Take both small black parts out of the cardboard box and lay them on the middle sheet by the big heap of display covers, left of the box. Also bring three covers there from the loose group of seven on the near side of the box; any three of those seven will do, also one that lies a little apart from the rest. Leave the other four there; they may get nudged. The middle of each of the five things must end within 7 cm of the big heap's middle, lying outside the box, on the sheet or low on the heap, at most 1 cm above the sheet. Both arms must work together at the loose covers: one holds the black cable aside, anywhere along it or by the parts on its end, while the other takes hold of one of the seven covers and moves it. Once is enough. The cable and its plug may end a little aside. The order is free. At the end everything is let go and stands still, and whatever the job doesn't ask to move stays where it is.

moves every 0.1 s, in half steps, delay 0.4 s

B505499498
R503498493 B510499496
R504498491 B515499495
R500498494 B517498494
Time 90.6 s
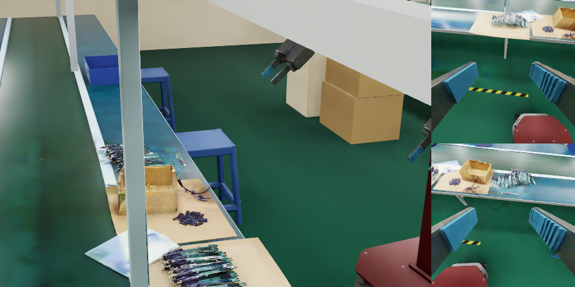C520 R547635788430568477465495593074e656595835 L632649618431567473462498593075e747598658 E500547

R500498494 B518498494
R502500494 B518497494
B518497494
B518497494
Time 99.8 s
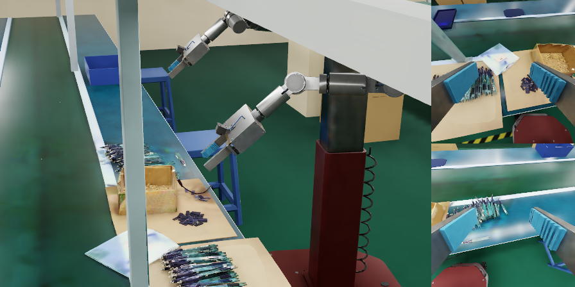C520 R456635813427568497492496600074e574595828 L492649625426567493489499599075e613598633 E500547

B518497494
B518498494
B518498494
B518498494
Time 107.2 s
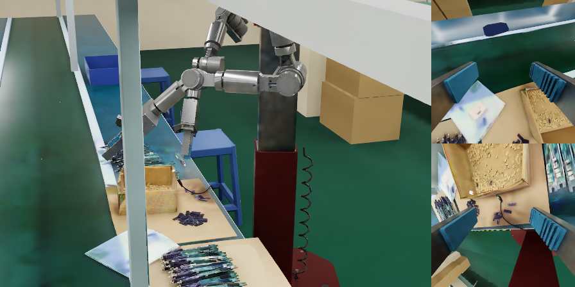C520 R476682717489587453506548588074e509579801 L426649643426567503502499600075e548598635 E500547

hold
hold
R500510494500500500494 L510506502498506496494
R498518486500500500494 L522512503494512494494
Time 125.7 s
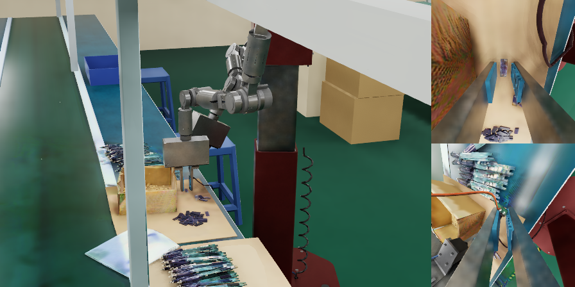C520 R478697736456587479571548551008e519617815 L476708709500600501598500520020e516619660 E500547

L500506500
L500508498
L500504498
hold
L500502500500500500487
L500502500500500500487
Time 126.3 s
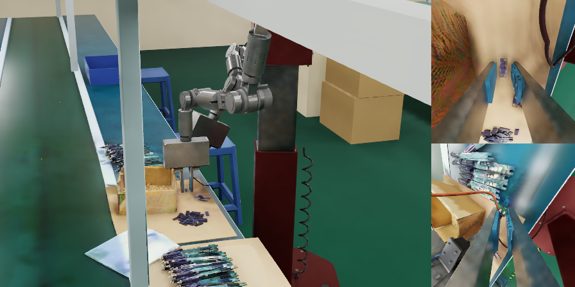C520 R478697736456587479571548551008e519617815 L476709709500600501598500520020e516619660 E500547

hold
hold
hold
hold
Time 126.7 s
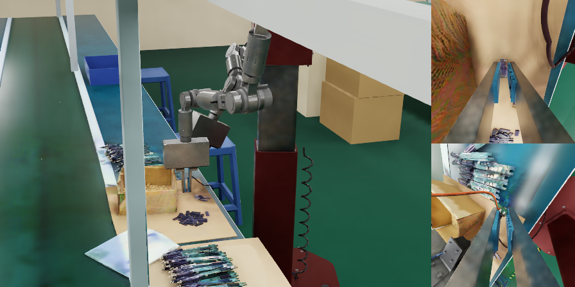C520 R478697736456587479571548551008e519617815 L476709709500600501598500520009e516619660 E500547

L500488500
L500476500
L500474500
L500484500
L500496500
hold
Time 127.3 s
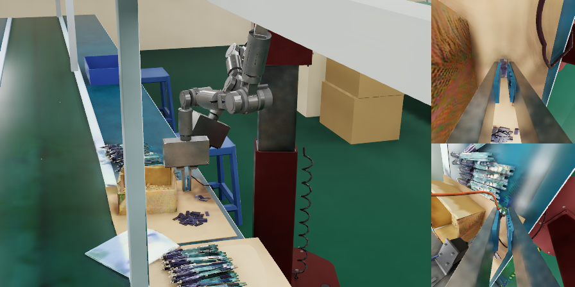C520 R478697736456587479571548551008e519617815 L476706710500600501598500520009e516619660 E500547

hold
hold
L502502494500496500500e502502496
L508506480500486498500e510510484
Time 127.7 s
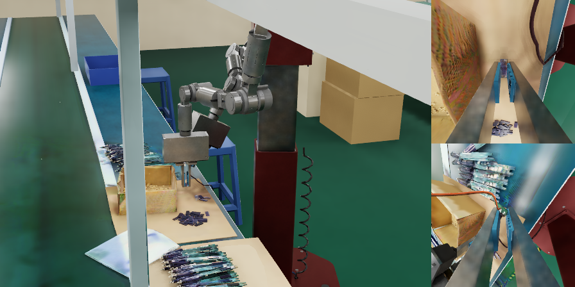C520 R478697736456587479571548551008e519617815 L476704710500600501598500520009e516619658 E500547

L517510460500472498500e521518466
L523512441500458498500e531524449
L526512425500450498500e539524437
L530506415500446498500e544522429
L532502411498446498500e546518427
L530498409498446500500e546512429
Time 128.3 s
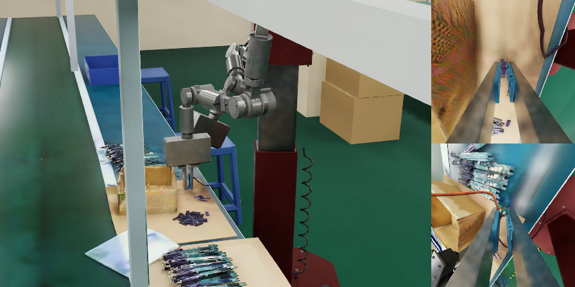C520 R478697736456587479571548551008e519617815 L479705702501600502592499540009e520622652 E500547

L526492417498452502500e544508433
L522490427498460500500e537502443
L517490446498470500500e527500459
L511494466498482502500e517500474
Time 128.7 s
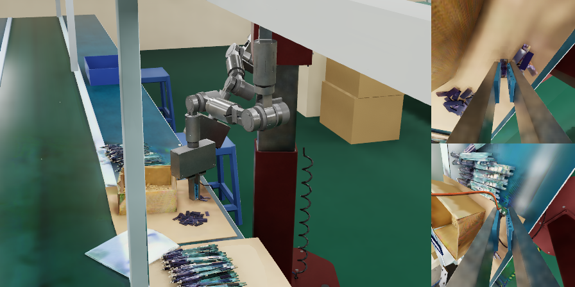C520 R478697736456587479571548551008e519617815 L485705684501600502567498574009e529625638 E500547

L506500488500494500500e508500490
hold
hold
hold
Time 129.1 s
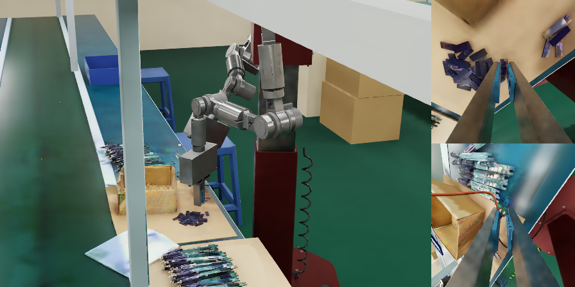C520 R478697736456587479571548551008e519617815 L488703672499600501548500588009e535626629 E500547

hold
L498506500
L498512500
L500512500
L500512500
L500512500
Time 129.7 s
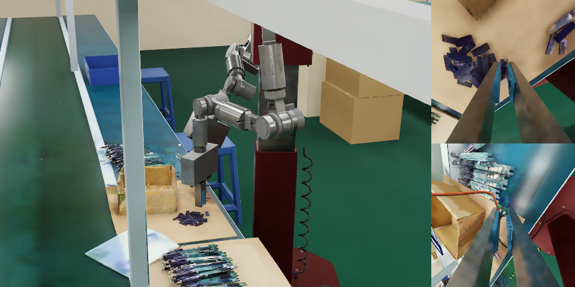C520 R478697736456587479571548551008e519617815 L489704672500600500548500588009e535626628 E500547

L498510502
L498508500
L500504500500500500506
L500502500500500500506
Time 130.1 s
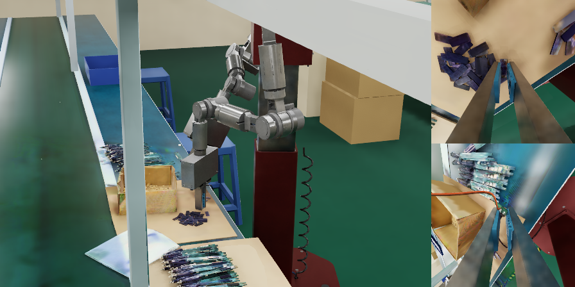C520 R478697736456587479571548551008e519617815 L489706672500600500548500588009e535626628 E500547

hold
hold
hold
hold
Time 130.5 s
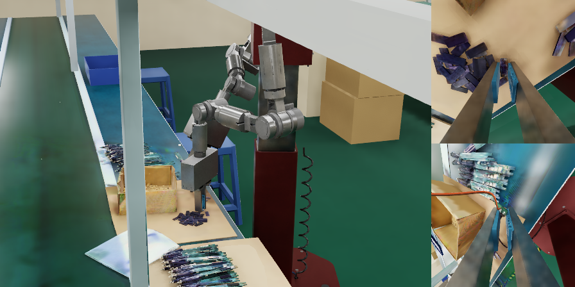C520 R478697736456587479571548551008e519617815 L489707672500600501548499588014e535626628 E500547

L500488500
L500476500
L500478500
L500490500
hold
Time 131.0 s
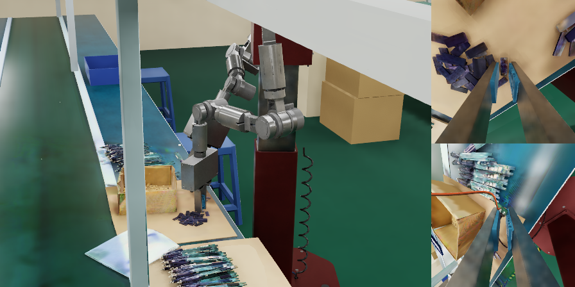C520 R478697736456587479571548551008e519617815 L488706672500600501548499588014e535626628 E500547

hold
hold
L500502504500498500500e500502502
L504504516500492500500e496502506
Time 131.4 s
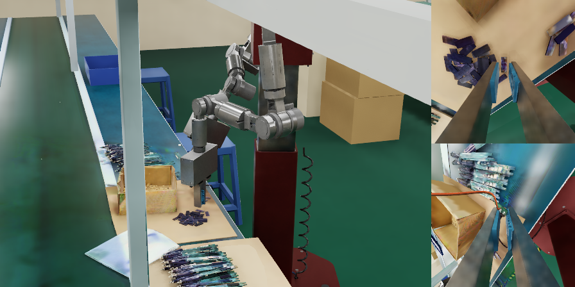C520 R478697736456587479571548551008e519617815 L488703672500600501548499588014e535626628 E500547

L511504530500486500500e492502512
L515504544500482498500e488502518
L517504552500478498500e483502522
L517502556500476500500e483500522
L519502556500474500500e483500524
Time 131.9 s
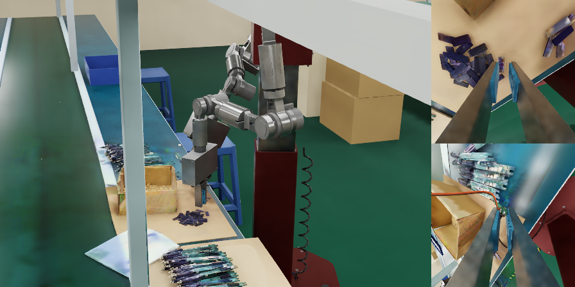C520 R478697736456587479571548551008e519617815 L490704676501600500540499592014e534626630 E500547

L517500554500474500500e485500524
L515500546500478502500e487500524
L513500540500482502500e488500518
L511500530500486502500e488498516
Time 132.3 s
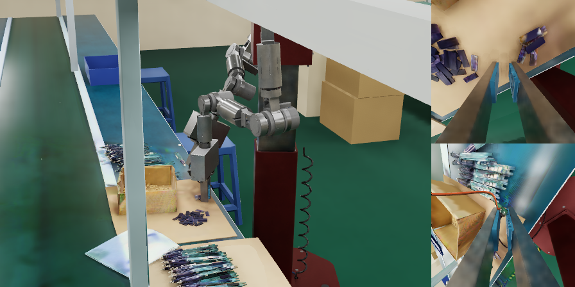C520 R478697736456587479571548551008e519617815 L494704686501600500523499597014e531626634 E500547

L504500518500492502500e492500510
L502500506e498500504
hold
hold
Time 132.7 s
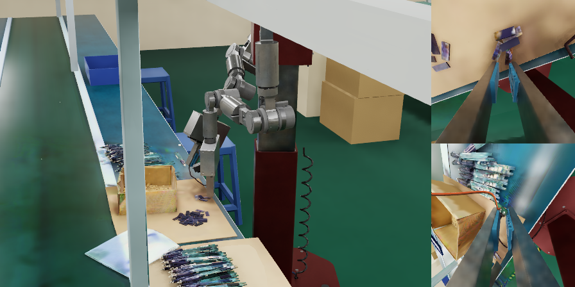C520 R478697736456587479571548551008e519617815 L496704695500600501508499600014e528626638 E500547

hold
hold
L500508500e496500500
L498520500e490498498
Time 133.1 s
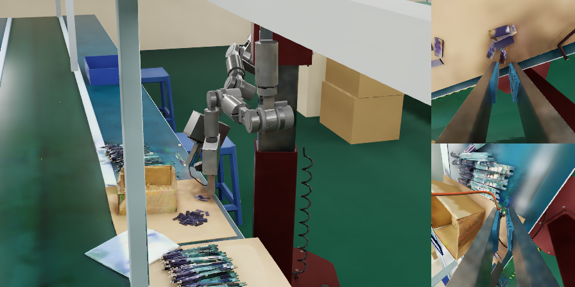C520 R478697736456587479571548551008e519617815 L497704695500600500507500600014e527625639 E500547

L498522500e488498498
L498512500e494498500
hold
hold
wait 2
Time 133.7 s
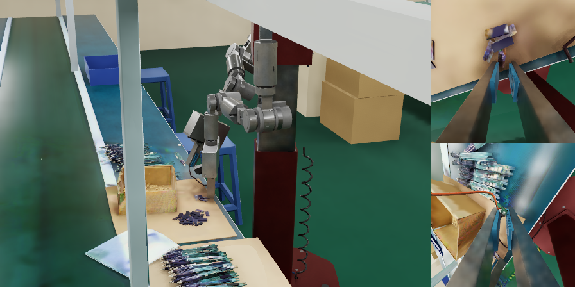C520 R478697736456587479571548551008e519617815 L496707696499600501507499600014e526625639 E500547

L502502500
L502506498
L500508498e528508515
L500508498e537510521
L504506500
hold
L502500500500500500493
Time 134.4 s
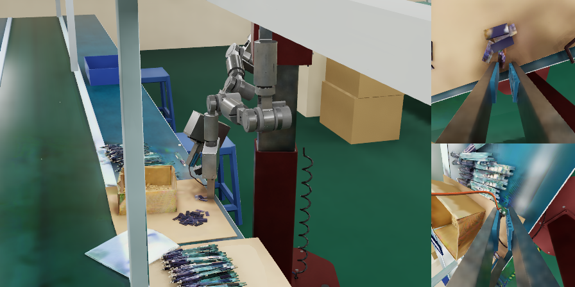C520 R478697736456587479571548551008e519617815 L496708696499600501508499600014e527625639 E500547

L500500500500500500493
hold
hold
hold
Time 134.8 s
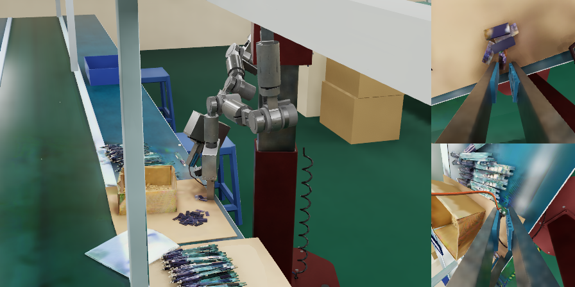C520 R478697736456587479571548551008e519617815 L496709695499600500508500600009e531626641 E500547

hold
L506498500
L510498498
L510498498e534508515
L510496500e543508523
L512498500
